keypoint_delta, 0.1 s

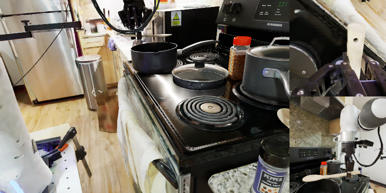R -38 103 713, -1 100 -6, -81 3 59, 24. Camera 333, -3 44 90, 100 7 0

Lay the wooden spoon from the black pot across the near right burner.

R483483474497500548536498519
